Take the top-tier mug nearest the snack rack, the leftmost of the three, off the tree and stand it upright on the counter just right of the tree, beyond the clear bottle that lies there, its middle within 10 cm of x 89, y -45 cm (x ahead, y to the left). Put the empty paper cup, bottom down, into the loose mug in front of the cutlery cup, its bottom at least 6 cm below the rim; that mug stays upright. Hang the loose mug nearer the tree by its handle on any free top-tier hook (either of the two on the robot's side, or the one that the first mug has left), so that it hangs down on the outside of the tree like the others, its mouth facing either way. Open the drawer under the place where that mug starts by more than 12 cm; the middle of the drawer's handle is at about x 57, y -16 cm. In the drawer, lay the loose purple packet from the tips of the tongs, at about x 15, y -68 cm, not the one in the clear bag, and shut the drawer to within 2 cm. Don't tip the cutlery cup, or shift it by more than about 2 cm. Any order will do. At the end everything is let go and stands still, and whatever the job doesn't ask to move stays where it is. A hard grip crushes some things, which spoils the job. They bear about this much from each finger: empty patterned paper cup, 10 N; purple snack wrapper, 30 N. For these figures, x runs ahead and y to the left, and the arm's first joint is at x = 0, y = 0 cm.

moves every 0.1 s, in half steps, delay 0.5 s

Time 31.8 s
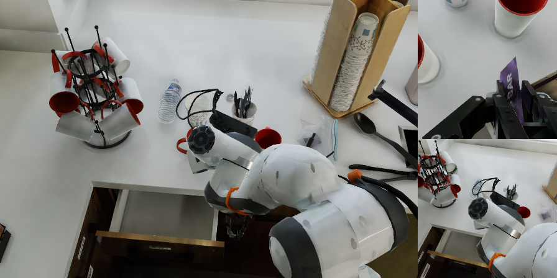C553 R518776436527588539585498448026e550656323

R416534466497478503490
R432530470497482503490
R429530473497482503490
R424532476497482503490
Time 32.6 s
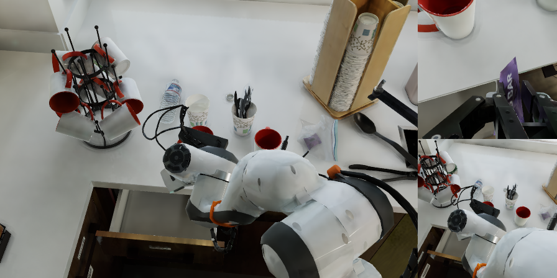C553 R498782428519589541593498463026e546657326

R421542486501480502490
R418552487502480501490
R418560489502480501490
R430556490501484502490
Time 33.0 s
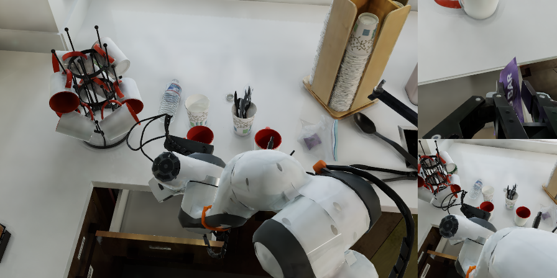C553 R487786424514590541596498471026e542658329

R435566496501486502490
R440574500503488503490
R452564501503490503490
R458574503503492503490
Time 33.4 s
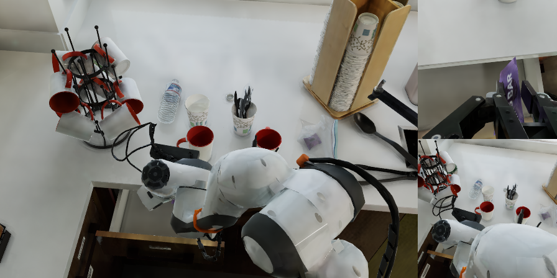C553 R477793422510591541598498481026e537660334

R465582507503492503490
R471570508503494503490
R478580512503494503490
R483584516
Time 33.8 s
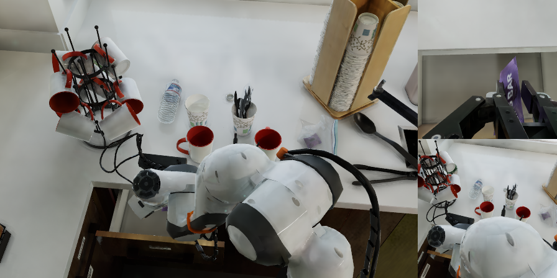C553 R469802421507591540599498487026e531664341

R487580515
R489588516
R489592516
R487584515
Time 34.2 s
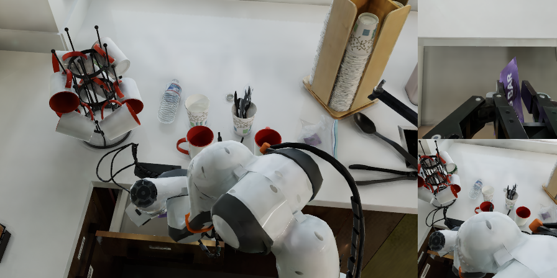C553 R465813421506591540599499489026e525670348

R487588515
R487592517
R487580515
R490576514
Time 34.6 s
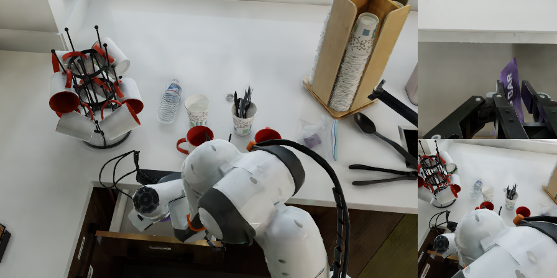C553 R466825423505591541599499490026e519677355

R490570514
R488558511
R489548509
R490532506
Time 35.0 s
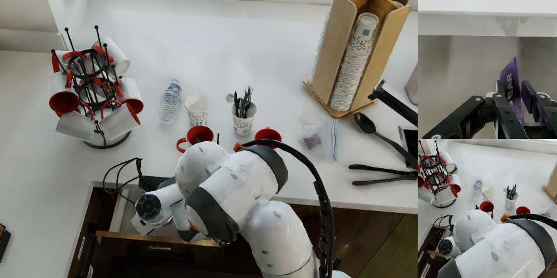C553 R466838426506591541599498490026e513686361

R491522502
R492512500
R492506498
R495502496501496502514
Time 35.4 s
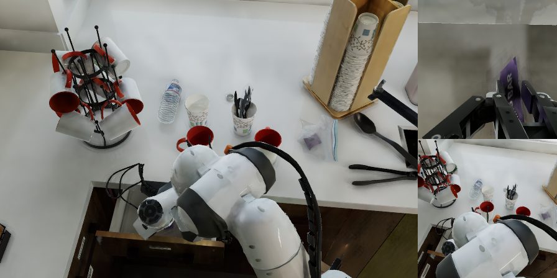C553 R465847428506591541599498489026e509693364

R495498496501496502514
R495498495501496502514
R497498495501496502507
R497470489
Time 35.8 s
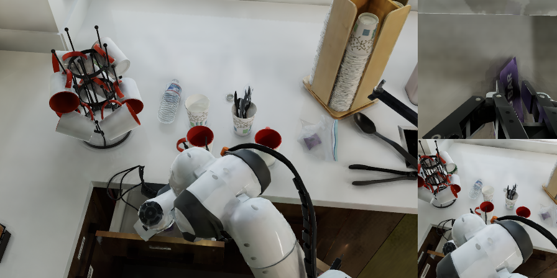C553 R465850429506591541599499489026e508697366

R498444485
R500418477
R505396468
R511380455501502496500
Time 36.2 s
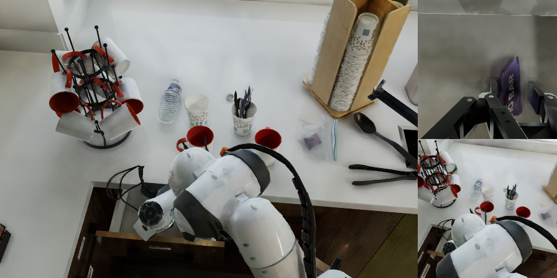C553 R464850429504591541600499491040e507696365

R516370442504502495500
R522364431507502491500
R526358424509502490500
R527356418509502490500
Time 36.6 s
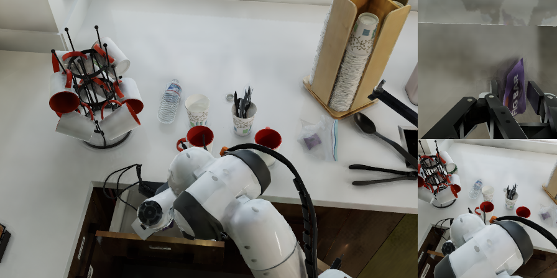C553 R461842428502590543600502491040e509691362

R530354417510502488500
R535392435507500490500
R540430453505500489500
R542466470501502490500
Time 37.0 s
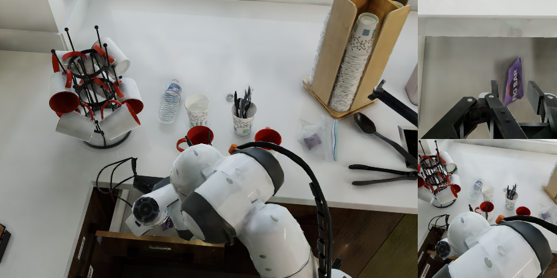C553 R459827423500589545600504491040e514680354

R539488480499502489500
R531494486499502489500
R528494489499502489500
R522490490498500491500
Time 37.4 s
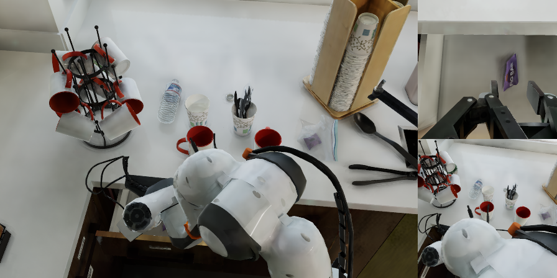C553 R458810415500587550600505492040e521670344

R512490493
R507490496
R504494499
hold
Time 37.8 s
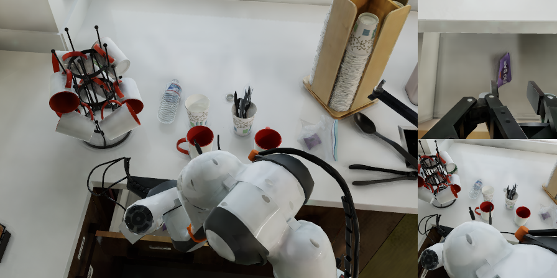C553 R461810414503587550600502491040e523668342

hold
R498504501
R496504501
R496504501
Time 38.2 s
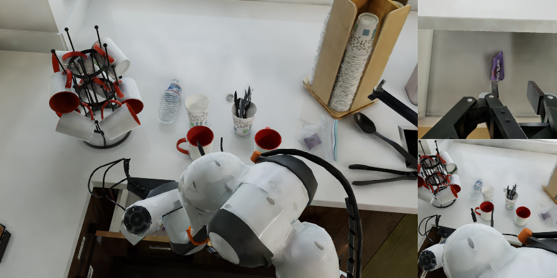C553 R463808413505587550600499491040e524667341

R496504501
R498504501
R498504501
R497504503
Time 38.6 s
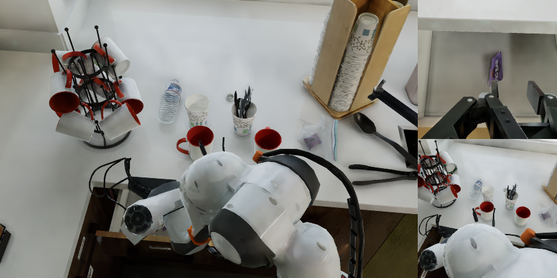C553 R463808413505587549600499491040e524666340

R497504503
R497504503
R497504503
R497504503
R497502503
R495502503
R495500503
R495500503
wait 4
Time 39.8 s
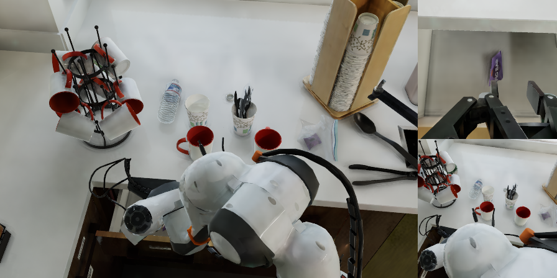C553 R463809413505587549600499491040e524667341

hold
R496504470508500500488
R494506440518500501488
R491508414527500499490
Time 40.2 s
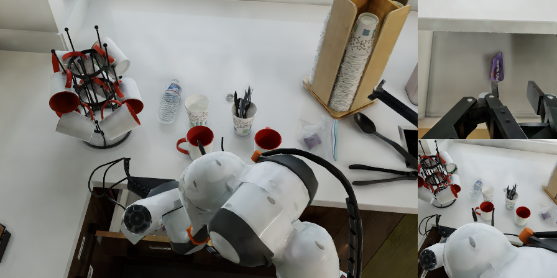C553 R463809413505587549600499491040e524667341

R498504427523500498500
R499502425526502497500
R502500428530502498500
R502502428532500499500
R501522430529500500500
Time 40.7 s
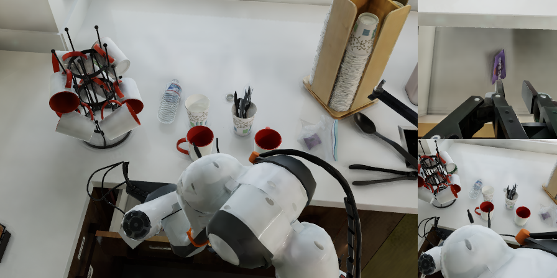C553 R461810408505585553600500491028e522667339

R500540435527500499500
R503534461520500502500
R501548482514498502500
R499558498512498503500
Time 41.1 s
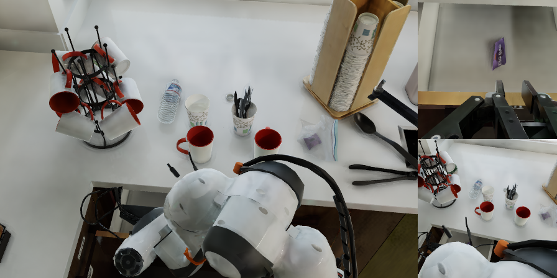C553 R460813395507579561600499491028e518667335

R496556513510498503500
R493550523510498503500
R493534533510498503500
R492518543509498505500
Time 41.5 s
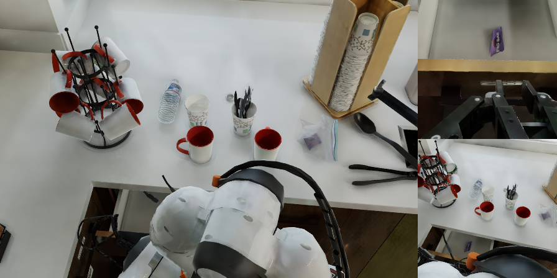C553 R460819386508574567599498490028e512670333

R494508550509498505500
R494502550509498505500
R497502562507498506500
R501502571505498505500
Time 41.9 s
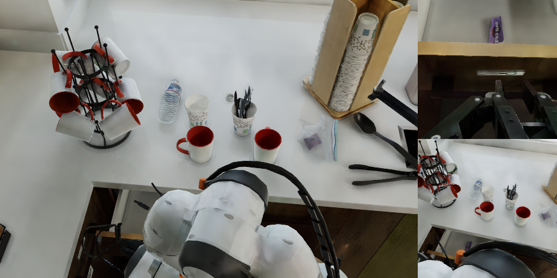C553 R461828386509574567599497490028e507675336

R503500590505498505500
R506498610505500505500
R506498610
R507498614
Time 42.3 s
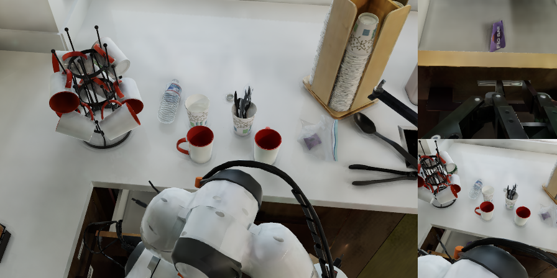C553 R461829392509572569599497490028e505677338

R506498616
R505498605
R507498608502494499500
R507498608502494499500
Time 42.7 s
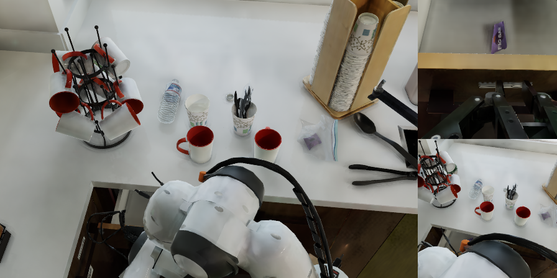C553 R462830402508572569599499489028e505679342

R506498597502494499500
R505498591504494499500
R504498580504494499500
R503498570504494501500
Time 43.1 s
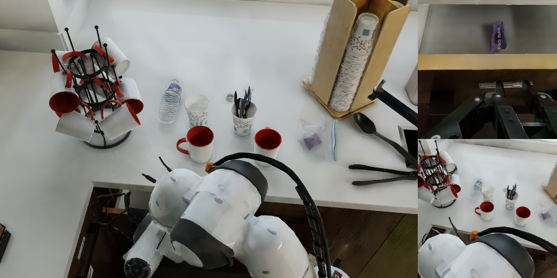C553 R463830415508572569599500488028e506681347

R500498550
R500498544
R499496539
R500496537502494499500
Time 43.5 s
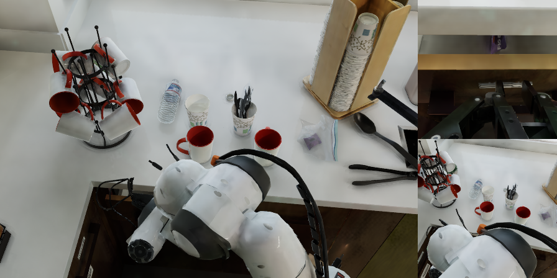C553 R464830427508572569599500488028e507683351

R501496540502494499500
R501496540
R501496540
R501496540
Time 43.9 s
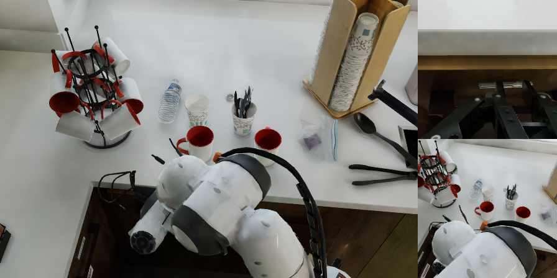C553 R464830432508572569599500488028e507685353

R501496534
R500496529
R500496523
R498496520
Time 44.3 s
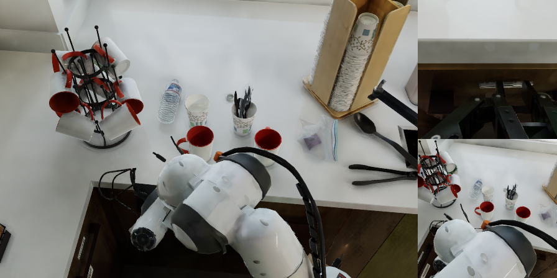C553 R465830434508571569599500489028e507686354

R498494520
R499494518
R501494519
R501494519
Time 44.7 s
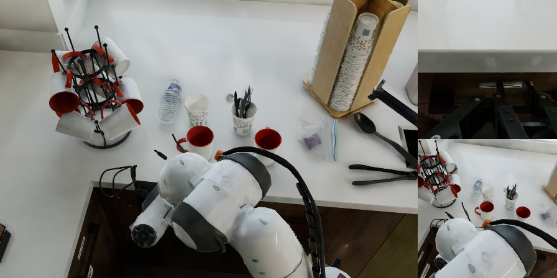C553 R465830436508571569599500488028e507686355

R501494519
R501492519
R501492519
R498462493
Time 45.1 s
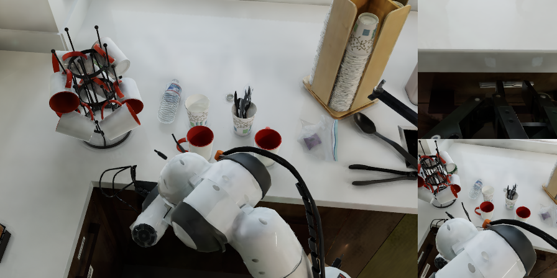C553 R464830436508572569599499490028e507686355

R496432470
R488400453
R483378435503498503500
R471368435503498505509
R462370443503496505509
R445374468505496505507
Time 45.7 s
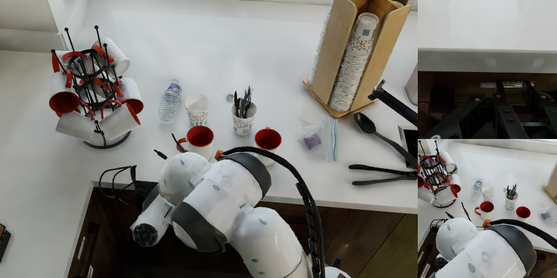C553 R464829436507572569600499491028e508684354

R433382487504494507500
R423386499504494509500
R412390508504492509500
R403394512503490511500
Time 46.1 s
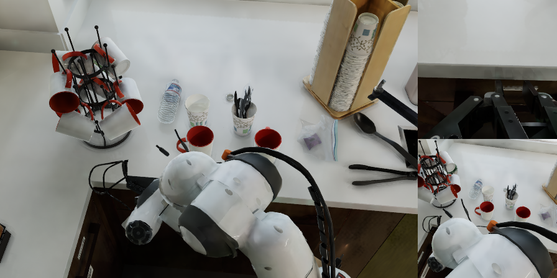C553 R456813433502571571600503494037e512677348

R396398514502490513500
R396400514502490513500
R394400516501490513500
R394400516501488513500
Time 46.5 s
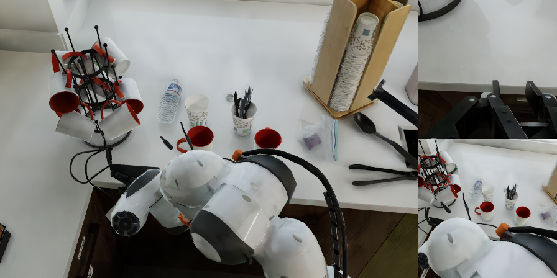C553 R445796435496568573600508498036e516672344

R391402517501488513500
R391406519501488513500
R388410520501488513500
R386414522500488515500
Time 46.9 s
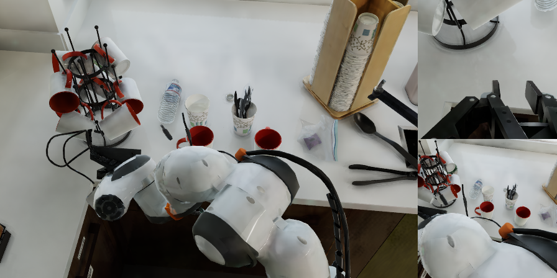C553 R429779440487565575599515504036e517671342

R383416525500488515500
R382418527500488515500
R380418528498488514500
R402444530499490512500
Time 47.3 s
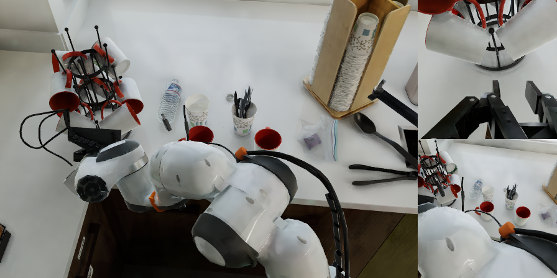C553 R414762445478562575597521510036e516671343

R423472530497492510500
R444496528496494507500
R456506523496494505500
R462508516496496505500
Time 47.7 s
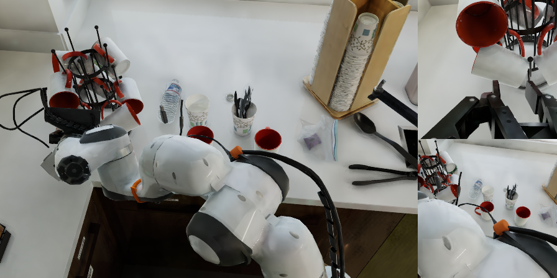C553 R399746449470558575595528516036e513675345

R466506509495496505500
R468504503495496505500
R471502500495496505500
R471502500495496503500
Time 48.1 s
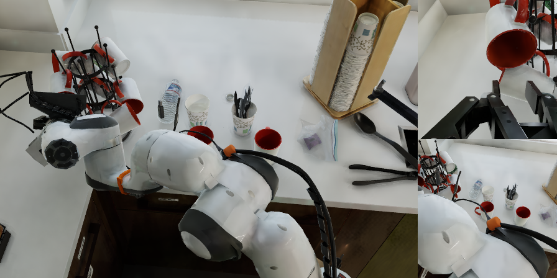C553 R391741456466556575593531520036e509679349

R473504499495496503500
R477508493495498503500
R480510488495498503500
R483512485493498502500
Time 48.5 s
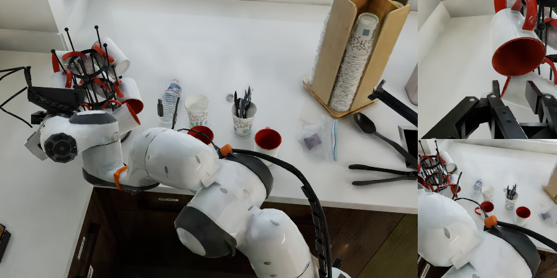C553 R388740459464555575593532520036e508682351

R485510485493498502500
R486510484493498502500
R489508487
R492506491
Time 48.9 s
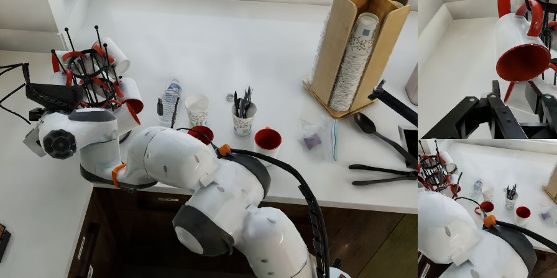C553 R387739460464555575592532521036e507684352

R497504497
hold
hold
hold
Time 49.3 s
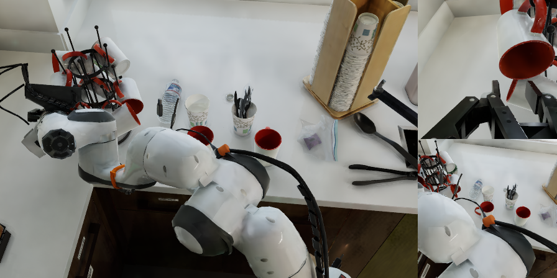C553 R385740459463556574592533521036e507684353

hold
hold
hold
R492508521
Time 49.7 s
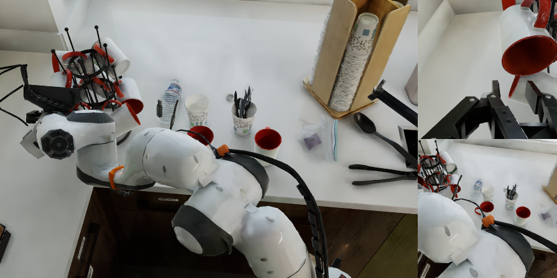C553 R385741459463557573592533521036e507684353

R484516541498498499500
R475524559
R470530570498496499500
R468530570
R465526563
R468520553
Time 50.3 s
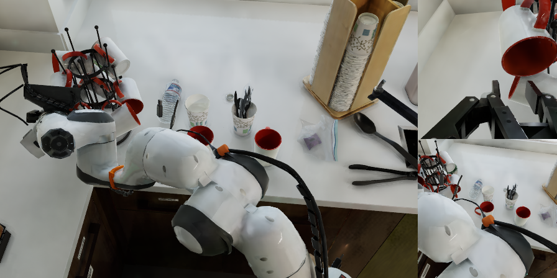C553 R385741460462557573592533521036e506687354

R470514546
R475510537
R481510530
R486508521
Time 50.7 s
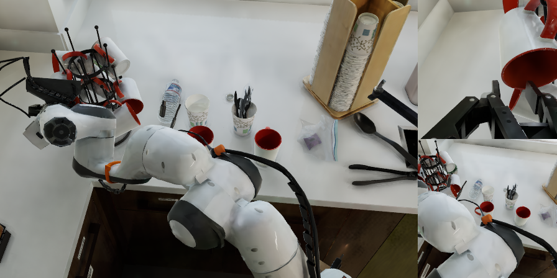C553 R382746470461559571592533522036e503695360

R489506516
R493504510
R496504507
R497504503
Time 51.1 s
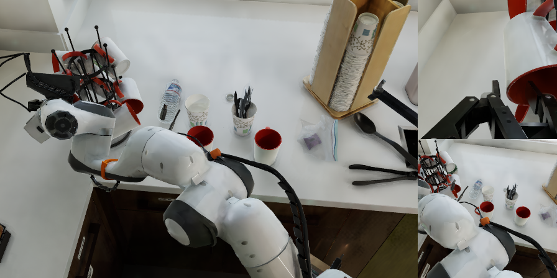C553 R379748475459557571591535524036e501704364

R498504499
R501504498497502495463
R501504498497502495463
R501504498497504495466
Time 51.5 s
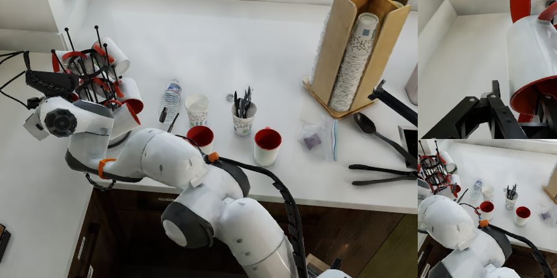C553 R377748478459557571591535524036e499708365

R501504498499504496476
R499502498501502498486
R499502498501502498492
R490486497495502509492
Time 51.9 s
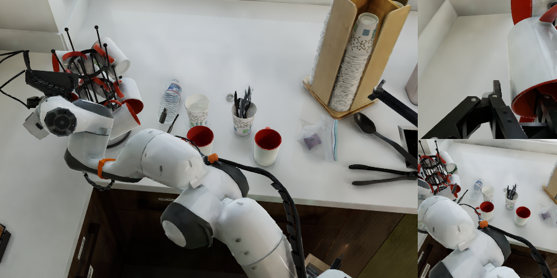C553 R377748478459557571591535524024e499710366

R483468495492504521492
R474452495489504532492
R471438494487504540492
R472428496487504544492
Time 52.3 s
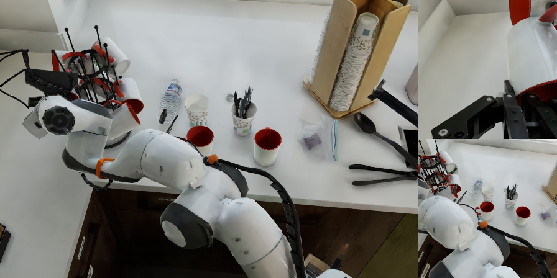C553 R377748479460558571591534523007e498710366

R471420498491502547492
R477414500492500550492
R484412499494498550492
R488408499494496550492
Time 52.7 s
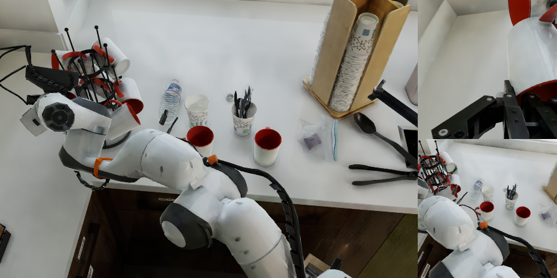C553 R375746478458559569588543517007e498711366

R493408496493496548492
R498408493492496543492
R503406490492496541492
R506404487493494540492
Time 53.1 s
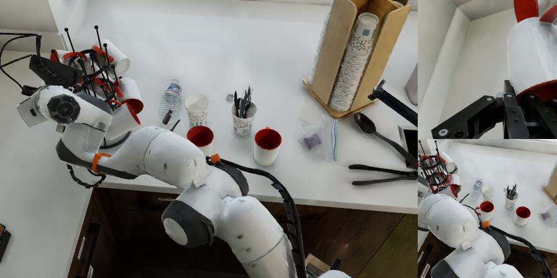C553 R372737478447554566578561513007e500711367

R506402485493494538492
R509402484495496534492
R509402484496496530492
R507404481495496524492
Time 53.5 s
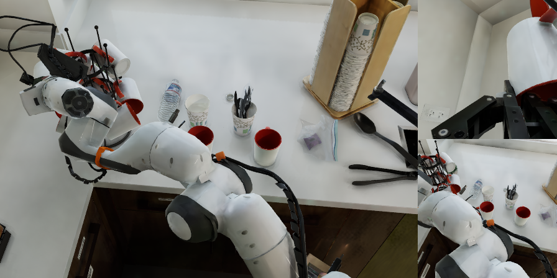C553 R371727479437545563564576510007e502710369

R505402481496496522492
R507400483499496518492
R506400487500498515492
R505422489501498511492
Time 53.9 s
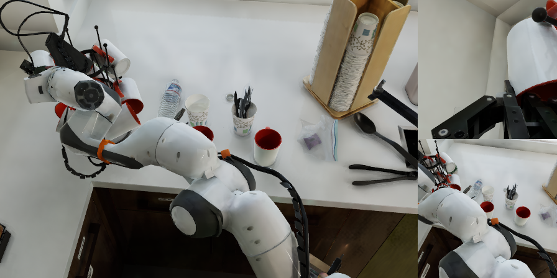C553 R371716479430537561552585508007e504709370

R505444491502498507492
R504462493
R506470493
R505472495
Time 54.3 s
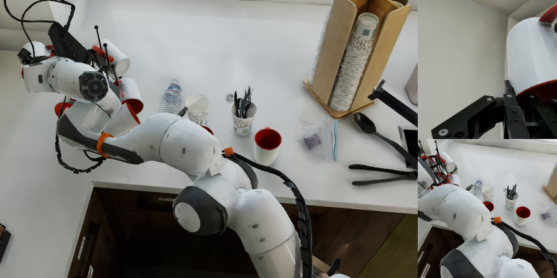C553 R371706478427533560544590505007e505707370

R505472495
R505474495
R505478495
R504488495
